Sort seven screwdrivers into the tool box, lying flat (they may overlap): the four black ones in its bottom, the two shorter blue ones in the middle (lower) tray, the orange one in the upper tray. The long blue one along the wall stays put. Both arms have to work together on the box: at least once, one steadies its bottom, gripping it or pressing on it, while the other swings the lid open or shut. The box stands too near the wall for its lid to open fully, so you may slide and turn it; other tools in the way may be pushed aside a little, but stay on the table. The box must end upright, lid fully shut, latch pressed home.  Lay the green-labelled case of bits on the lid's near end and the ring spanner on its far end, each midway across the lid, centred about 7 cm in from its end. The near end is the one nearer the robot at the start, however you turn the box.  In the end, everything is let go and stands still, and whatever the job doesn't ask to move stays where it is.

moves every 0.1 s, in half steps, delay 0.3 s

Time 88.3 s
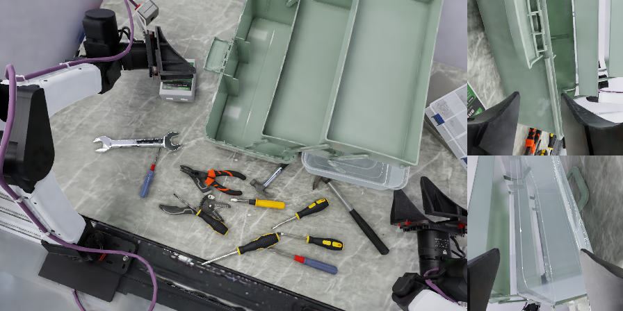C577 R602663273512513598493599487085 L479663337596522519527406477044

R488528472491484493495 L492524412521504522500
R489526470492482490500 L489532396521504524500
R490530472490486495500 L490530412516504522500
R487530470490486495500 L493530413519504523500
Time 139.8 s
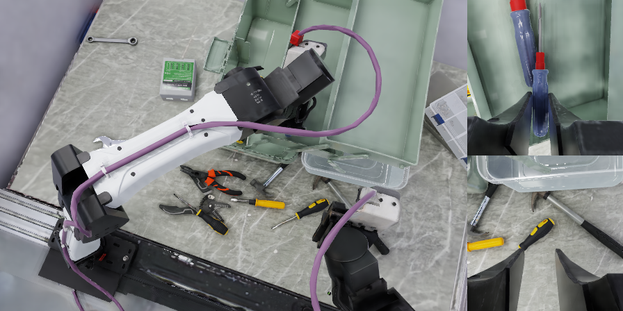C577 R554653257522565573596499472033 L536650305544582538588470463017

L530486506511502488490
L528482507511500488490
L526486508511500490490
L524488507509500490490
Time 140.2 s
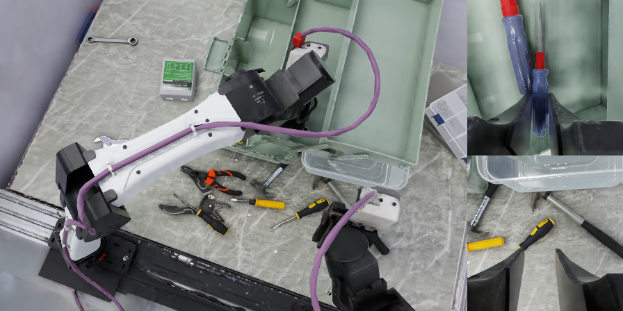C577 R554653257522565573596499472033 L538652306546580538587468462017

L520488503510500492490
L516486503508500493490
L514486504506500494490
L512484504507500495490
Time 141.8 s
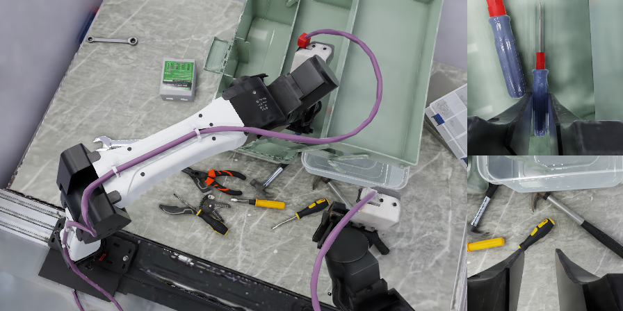C577 R554653257522565573596499472033 L541652307549577541586466461017

L500490500
L500490500
L500490500
L500490500
L499492498
L499494498
L497496499
L497496499
L497496499
R471512497497486497500 L499496498500502500514
R442522493494472494500 L499496498500502500514
R444524492494472494500 L499500498500502500513
R438526492491470493500 L488472502
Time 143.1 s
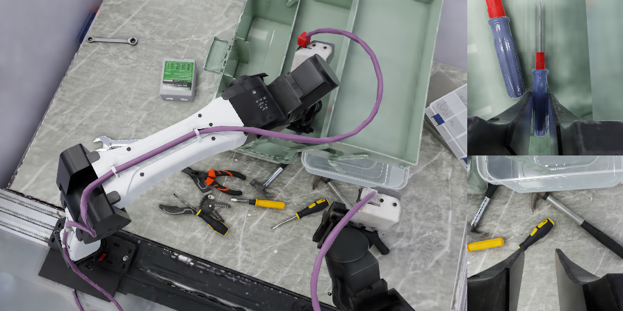C577 R555653257522565573596499472033 L542651307549576542585466461017

R443526495491472493500 L477446506
R432528494491466493500 L469424509
R427530492491464493505 L443434505504500505500
R425530491491462493505 L415458500506498511500
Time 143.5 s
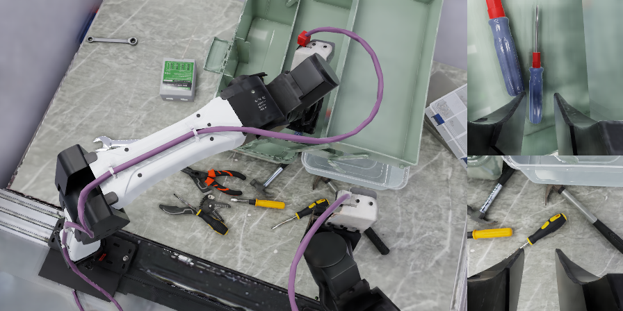C577 R547656256515566573599496484033 L541649307550576542585466461029

R425530491490462495500 L398490494504496518500
R425530491490460495500 L394518489505496521500
R422530489490460495500 L395536492508494523500
R419528488490460495500 L396552494511492524500
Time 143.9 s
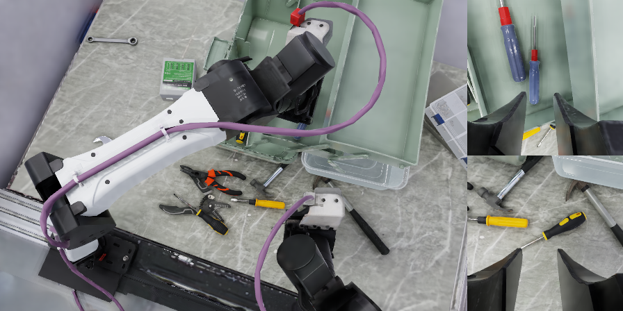C577 R538660255507568573600490499037 L535635307552572545584464460029

R417528487490458495505 L401550501514492521500
R418526489488458496505 L407542507517492517500
R416520490490458497500 L408540509516492516500
R412516491491458499500 L410542510518492515500
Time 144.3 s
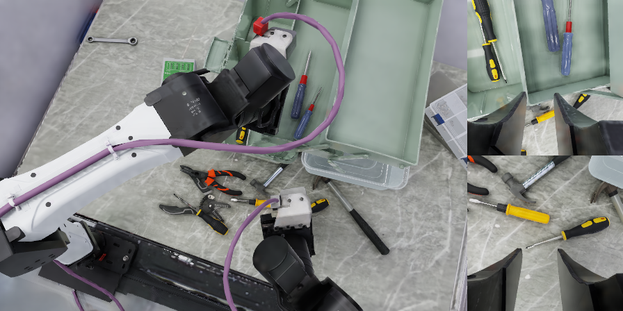C577 R529665253499571570598486516038 L519636303545575548588471462029

R406510493492458501500 L408546509516492516500
R403504496492458503500 L409550507517492517500
R400502499493458505500 L409548507517492517500
R401502497493458505500 L409550507517492517500
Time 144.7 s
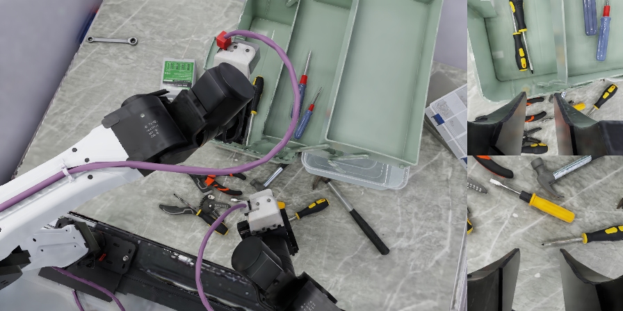C577 R521671250492576565593482533042 L505639301540574554590478463029

R401504495492458503500 L406550505515492518500
R406504493492460503505 L405550506515492518500
R411502493492462503505 L406550505516492520500
R421500494493466505500 L412550503514492521500
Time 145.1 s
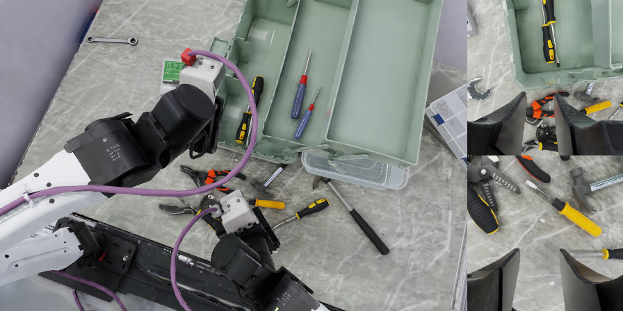C577 R511675250484579559585481548042 L491642299536571561592484465029

R435494495496472506500 L434544506509494518500
R446490496496478508500 L443542507506494517500
R452488496496482508500 L450542509506494517500
R454488497496484508500 L449546505504496518500
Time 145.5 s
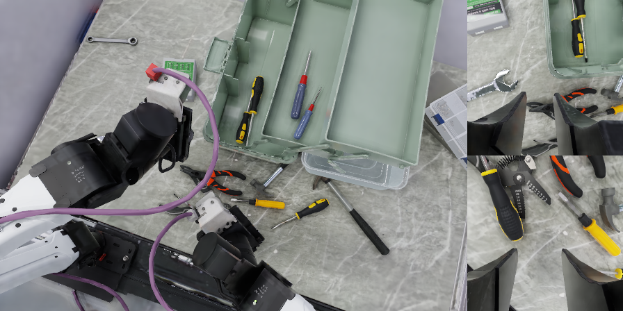C577 R503678249478581554577481561046 L478645297531567567594490468029

R454488497496486508500 L453542506504496518500
R458488496496486508500 L462538507503496516500
R461488497496488508500 L468538507501496515500
R461486497498488507500 L470540506499496515500
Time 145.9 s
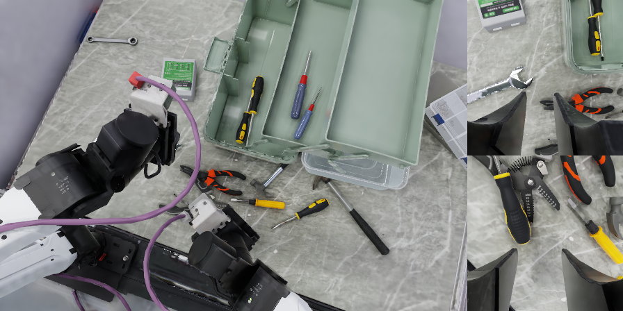C577 R501678248476582552574481564046 L471647297528565571595493469029

R461488497498488507500 L470540506499496515500
R461488497498488507500 L470540506499496515500
R461488499496490508500 L472540504499498515500
R463486498496490508500 L477536506498498513500
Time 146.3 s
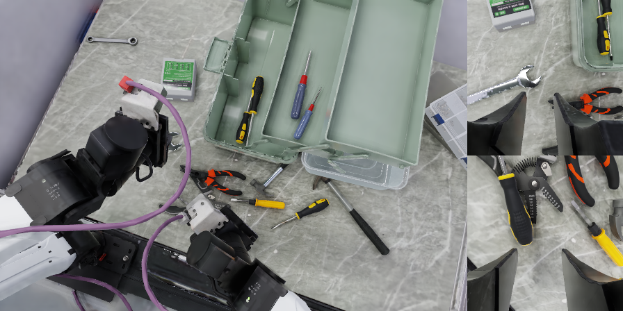C577 R500679248475582551573481566046 L467647296526564573595495470029

R463486498496490508500 L481536507496498514500
R468486499498490507500 L488534508496498512500
R468486499498492507500 L490536508496498512500
R471488497498492507500 L490536508496498512500
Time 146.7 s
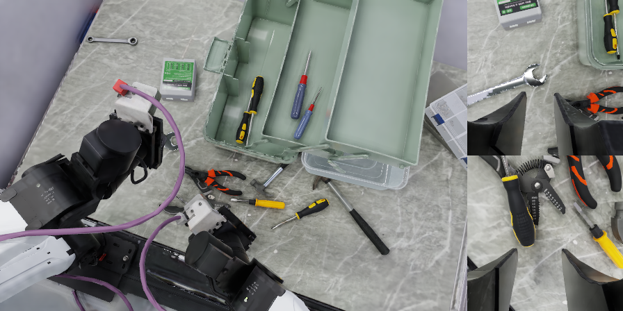C577 R499679248475582551572481566046 L465648296525563574595497471029

R482494496498494505500 L490536508496498512500
R492500496 L491534505496498512500
L495524504497498510500
L497508503
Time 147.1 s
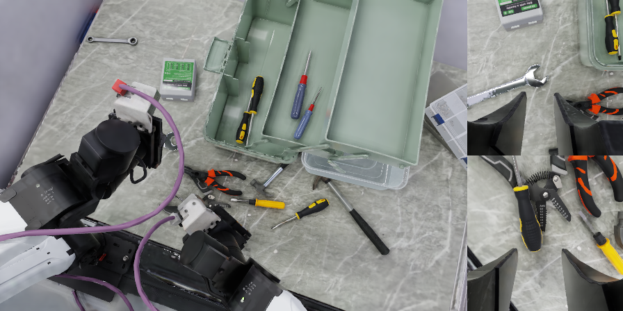C577 R495677248471581550571483569046 L464649296524563574596497471029

L501498502
hold
hold
hold
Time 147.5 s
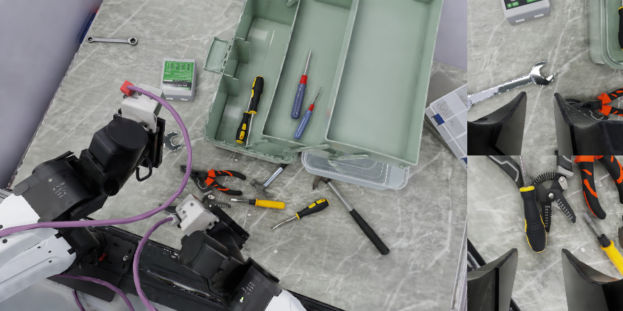C577 R495677248469582549570485570046 L463653297520565573596502472029

R496518506
R493534509502504499500
R489544510
R493546509
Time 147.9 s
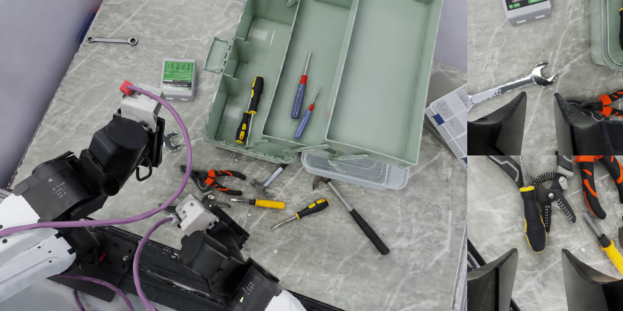C577 R495677248469582549570485570046 L463653297520565573596502472029

R498536505
R499528504
R505528502
R509532501
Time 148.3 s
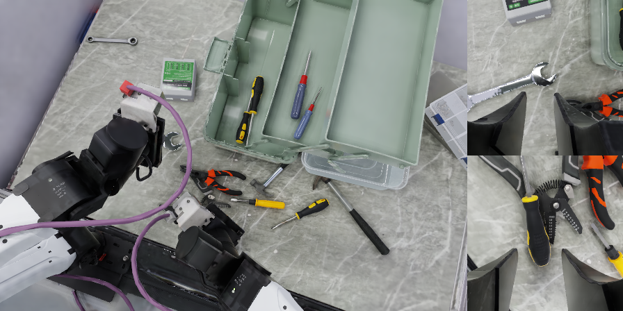C577 R492682249469582549570485570046 L463653297520565573596502472029

R511534500499504496500
R513536500498504494500
R514534497498504494500
R516528497498504494500
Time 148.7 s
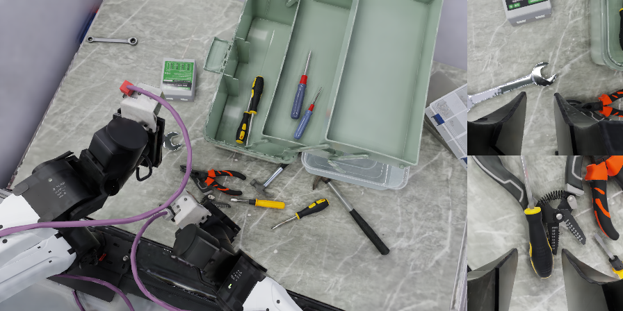C577 R490684251468581550570485570046 L463653297520565573596502472029

R516520497
R518516496
R518516496
R520516495499504496500
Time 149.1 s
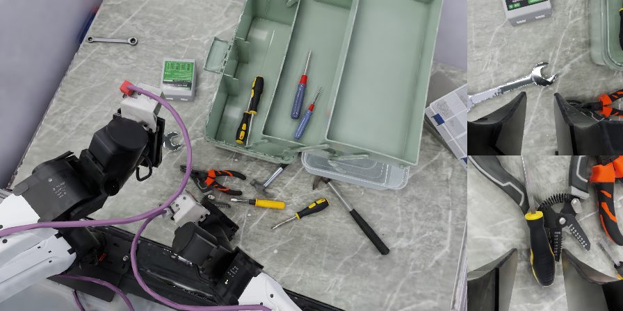C577 R489687251468581549570485570046 L463653297520565573596502472029

R520516495499504496500
R519516493499504496500
R518514496499504496500
R511506500
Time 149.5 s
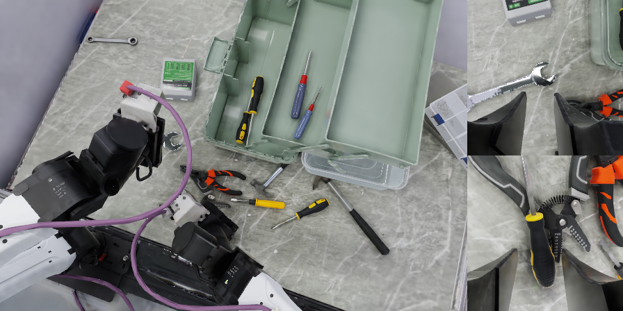C577 R489687251468581549570485570046 L463653297520565573596502472029

R505500502
hold
hold
hold
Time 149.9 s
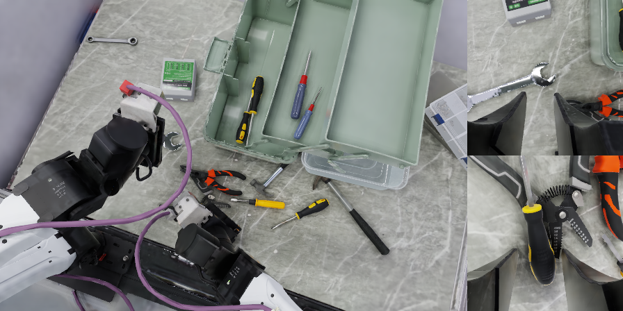C577 R491689250470582549570484569046 L463652297520565573596502472029

hold
hold
R500498500500500500460 L468502501
R500498500500500500460 L439502502
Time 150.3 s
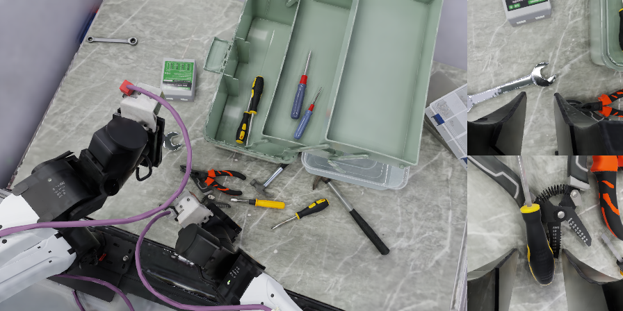C577 R491689250470582549571484569046 L463652297520565573596502472029

R500498500500500500466 L414502503
R500500500500500500475 L430512495498506501500
R500498500500500500475 L463524498493512505500
R500498500500500500475 L494532506490516508500
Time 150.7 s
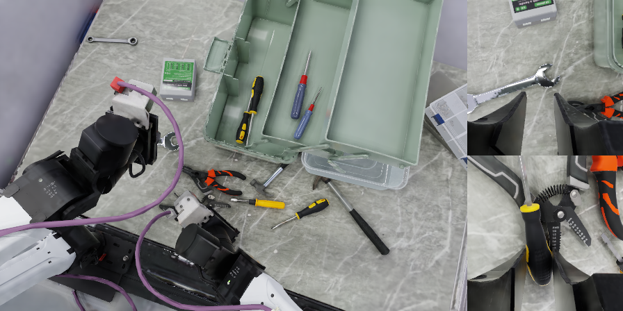C577 R491689251470582549571484569026 L458650299519563575597500475029

R508470493501504502490 L504532505491514505500
R514442486501510504490 L502526506493510505500
R522416479502514506490 L505512502498508501500
R517420483502512506490 L504504501502508499500
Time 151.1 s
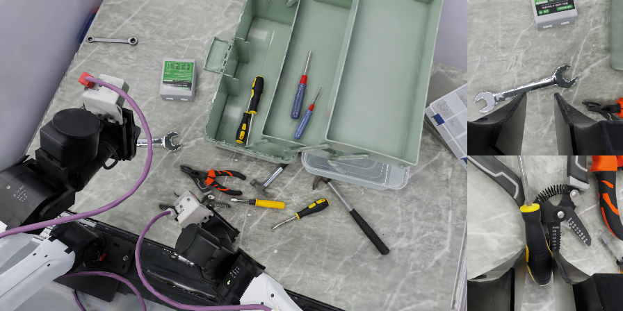C577 R491689251470582549571484569026 L450650300518563575597500476029

R503424509503518508490 L503504501502506499500
R491436535500524506490 L503504501502506499500
R480432558501530508490 L503504501
R473428573501534510490 L503506501
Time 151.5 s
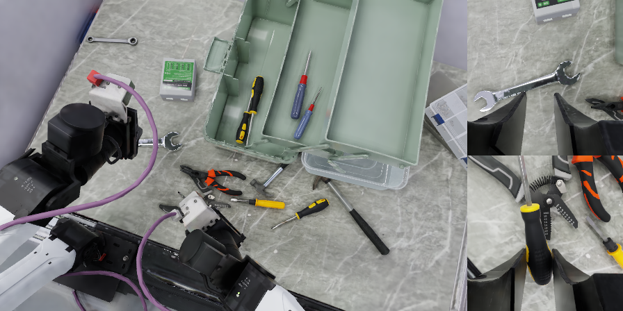C577 R494680249471580552575486564026 L451652300519566573597501474029

R477436580501536510490 L502506499
R483444578498536507490 L500506500
R488460557498528505490
R492460560498528505490
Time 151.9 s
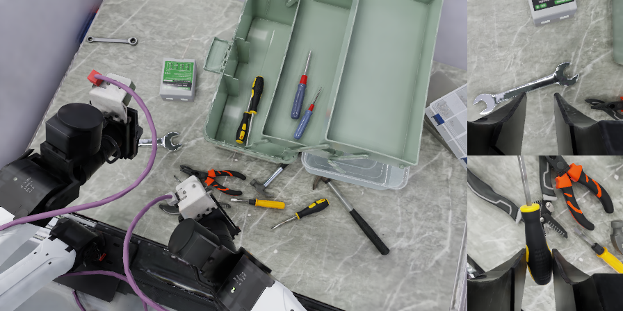C577 R490670257473578557584490554026 L451652301521565573596501472029

R495458565498530507490
R494450579501534508490
R502448589501538510490
R510454590501540510490
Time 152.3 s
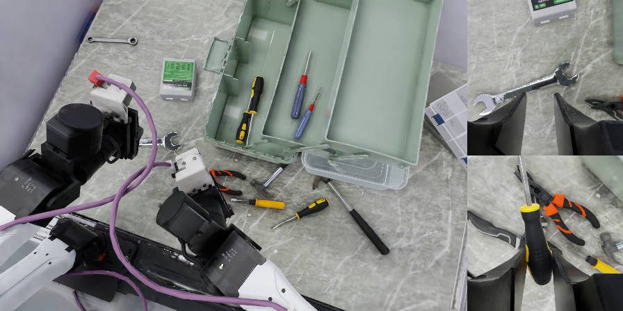C577 R488665266478577560591494541026 L451652301521565573596501471029

R517462583501538510490
R529470583499538509490
R538476582499538509490
R541476581500536511490
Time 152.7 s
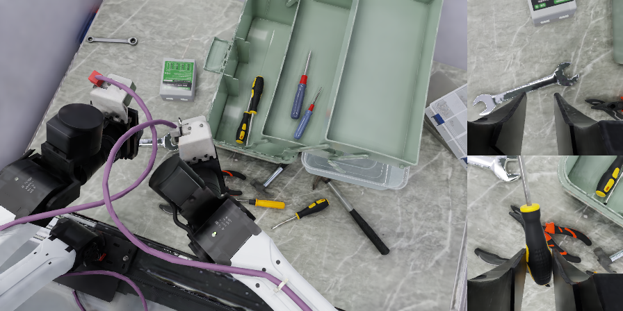C577 R487658280484575564597500525026 L451652301521565573596501471029

R548482581501536510490
R553486577501534510490
R553488579501534510490
R540488560503526508490
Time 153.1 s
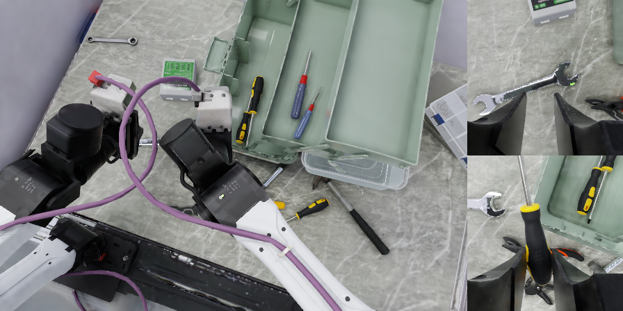C577 R492655293492575566600505506026 L451652301521565573596501471029

R541490562503528508490
R544494563503528509490
R548494574504532511490
R536524566503526509490
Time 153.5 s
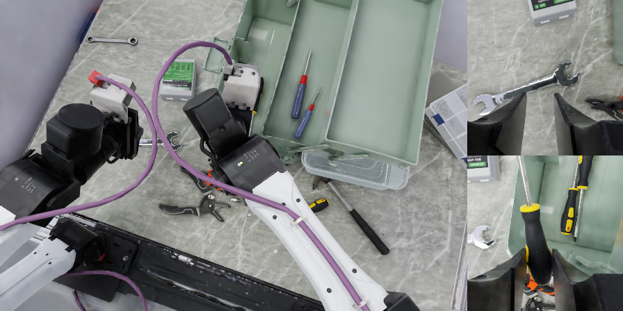C577 R500655304499574567599510490026 L451652301521565573596501471029

R525550553502520506490
R506562536501512504490
R490574527503506503490
R485580518
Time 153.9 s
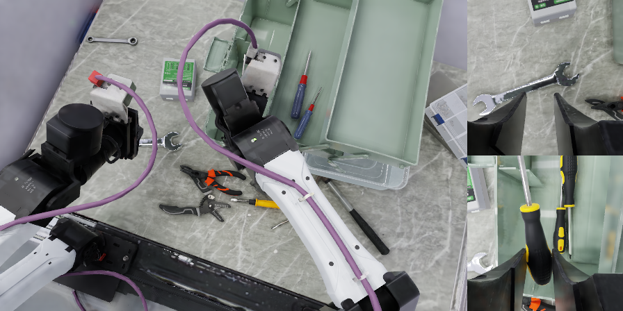C577 R507657313505574567596514477026 L451652301521565573596501471029

R484578514
R482564515
R480550516507500502490
R479536514507500502490
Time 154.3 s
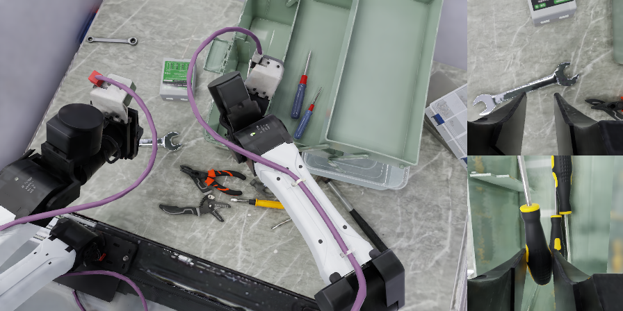C577 R508668315507575566595515473026 L451652301521565573596501471029

R481530511506500500490
R484528508
R485528505
R489530504
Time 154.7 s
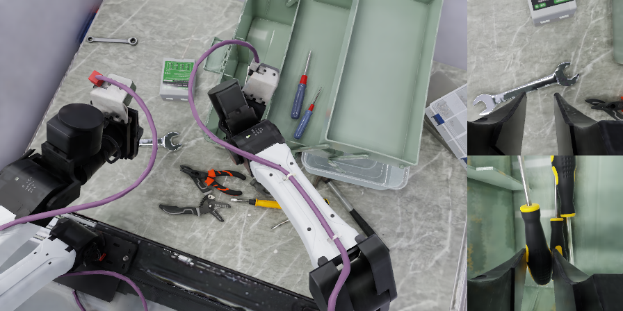C577 R507676316507575566595516472026 L451652301521565573596501471029

R489530504
R488530502
R487526500
R489520500
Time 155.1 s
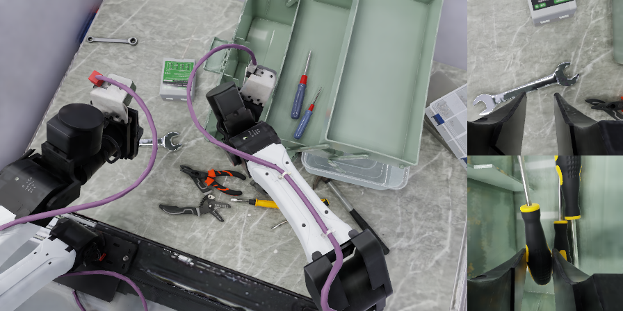C577 R506679317507574567595516472026 L451652301521565573596501471029

R489514500
R492510501
R492510501
R492510501
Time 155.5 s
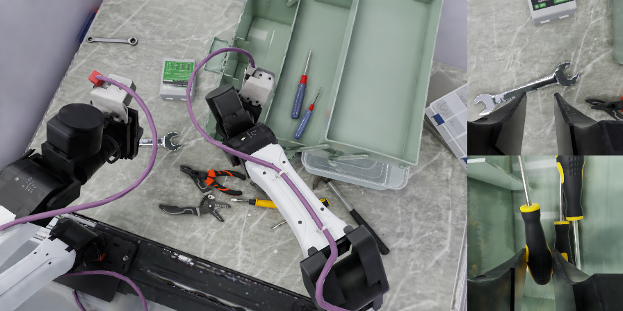C577 R505681317507574567595516472026 L451652301521565573596501471029

R494510500
R496506499
hold
hold
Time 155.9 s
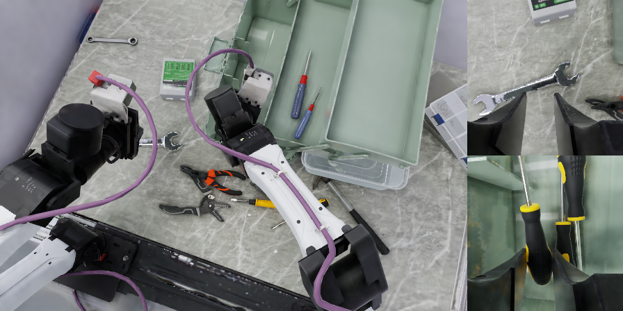C577 R505682317507574567595516472026 L451652301521565573596501471029

hold
hold
hold
R500498500500500500514
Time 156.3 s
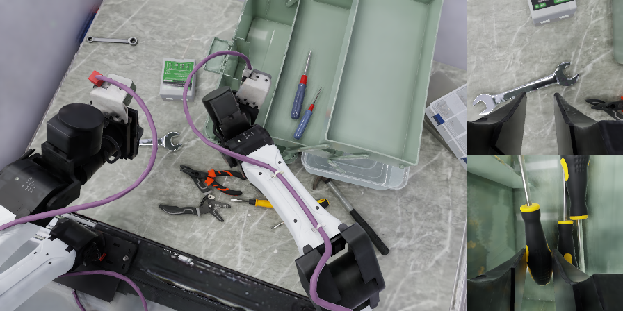C577 R504683317507574567595515473026 L451652301521565573596501471029

R500498500500500500513
R500498500500500500513
hold
hold
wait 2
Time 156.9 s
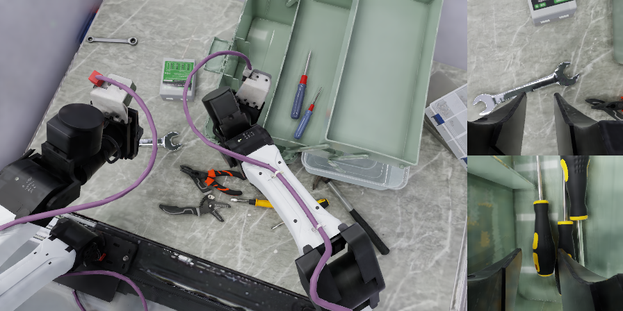C577 R504683317508573567595515473038 L451652301521565573596501471029

R506468498
R509440497
R516410497
R514406497
R517380500
R516364498506498504500
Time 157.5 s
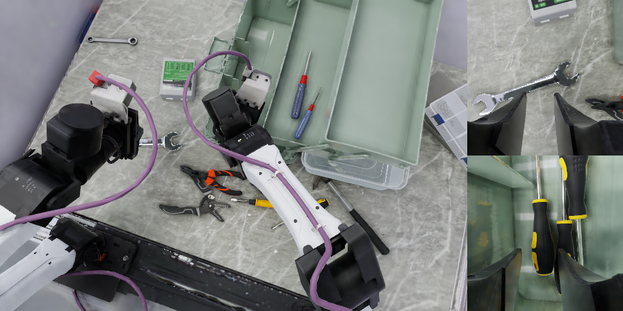C577 R505683317508574567595514472038 L451652301521565573596501471029

R520354497506498504500
R520374495505498502500
R513390472
R506406445
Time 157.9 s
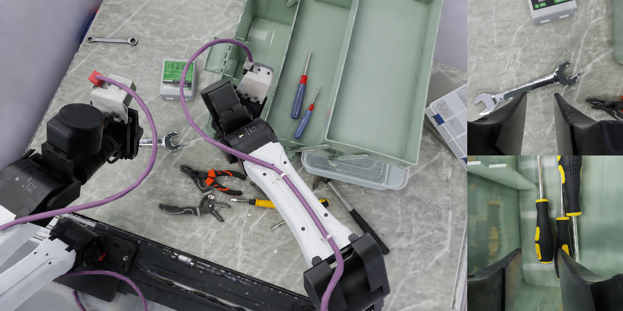C577 R505673316508574566595514472038 L451652301521565573596501471029

R499416432499498498500
R492430416501500497500
R481452403501500496500
R479478393500502494500
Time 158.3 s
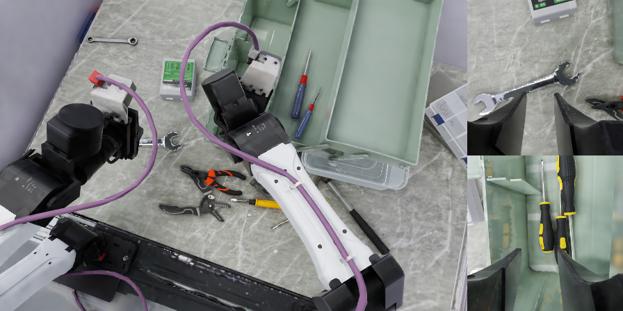C577 R506661315508573568595515473038 L451652301521565573596501471029

R488486417498504494500
R513486423500506494500 L527506486502506499500
R535480426502506495500 L553514475502514499500
R552480412504506494500 L577520464503518497500
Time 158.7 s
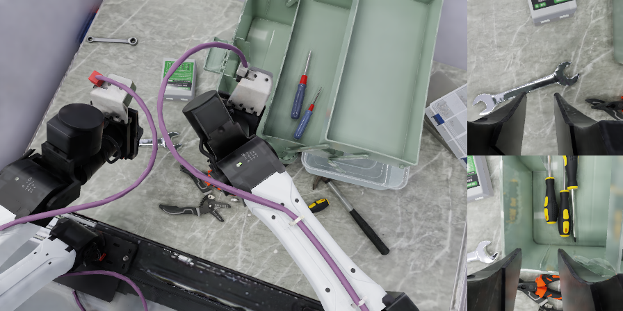C577 R501655302508572569596514475038 L451652301521565573596501471029

R538468434508506497500 L563512475505514496500
R544464450511504500500 L562506482509508495500
R559472462509504501500 L565504486510508492500
R584488455505504496500 L577506479510510492500
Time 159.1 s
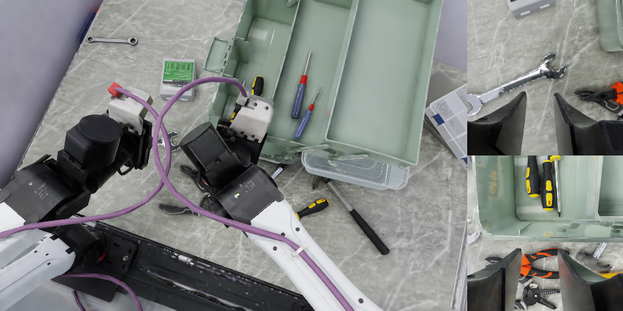C577 R505657289512574566596508474038 L459656295527567569593501462029

R569484467506504498500 L566504483508510493500
R572478475508502499500 L565502486510508492500
R576480475508502497500 L569502486509508490500
R590490466504500494500 L582506480509510490500
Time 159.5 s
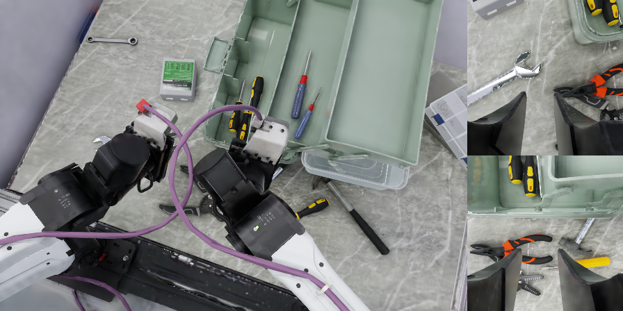C577 R512656281513572568596508473038 L468659290534567567589501454029

R574488474505500496500 L568502482509510490500
R571486473505498496500 L569500484509508490505
R570490471 L571496484511508488505
R584498462502498495500 L586502478511512490500
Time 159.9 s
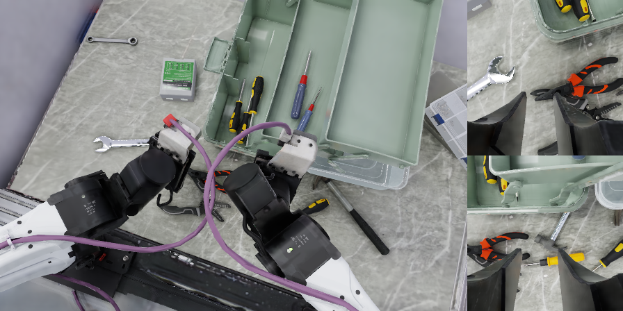C577 R523655276515571569596507472038 L479662286540566564584501446029

R567496468 L574498480509510490500
R563494467 L577492483509510488500
R561498468499492498500 L581484484509510484500
R575506461499494496500 L595484479511512483500
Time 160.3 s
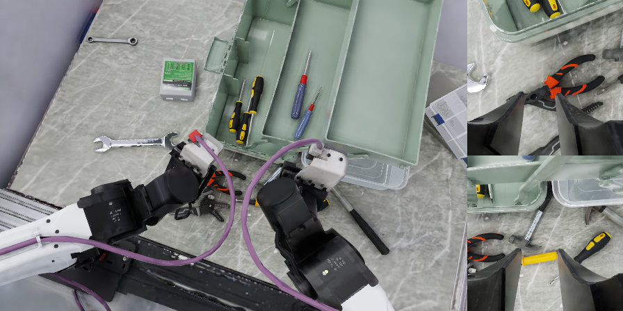C577 R535654272518569570595505470038 L488666281545565561579502439034

R560504466497494497500 L587476482510510481500
R558502467499492498500 L591472483510512481500
R559504464497490499500 L594470484510512480500
R574512457497492497500 L605474478510514481500
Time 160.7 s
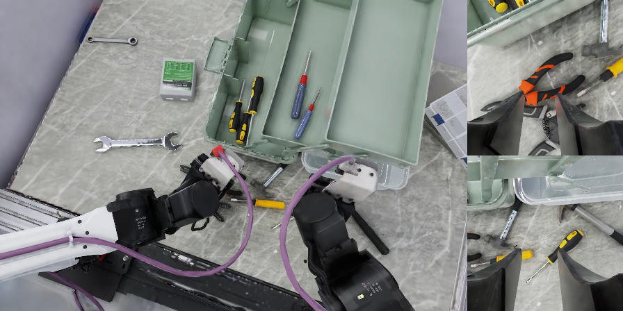C577 R546653267521567571595504468038 L496670276549566557574503433034

R555506464497490497500 L589476481509512482500
R551504465497488497500 L591476476509514482500
R555510464495488498500 L594476477509514482500
R569518454492488496500 L606478471509518482500
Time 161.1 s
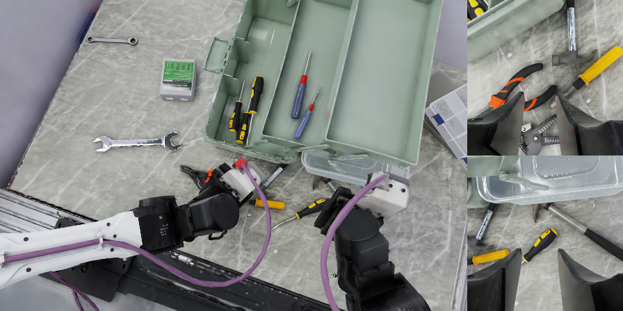C577 R558653262523566572594503467038 L507672272555564554569502427034

R554514462495490498500 L593478474509516484500
R540512464495484498500 L592478472509518484506
R535516466493484498500 L595478469507520485506
R540522463491484499500 L606478465507522485500
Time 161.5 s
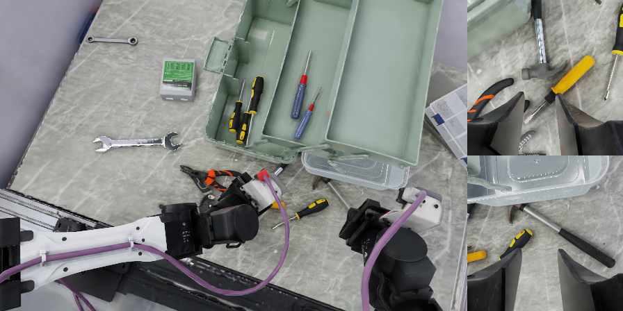C577 R569652257526564572594502465038 L517675267560562551564502423034

R531518468491486499500 L592480467505520485500
R511516477492484501500 L580478469505520485500
R497516486492482501500 L571476473505518485500
R493518487492484503500 L572474475505516485500
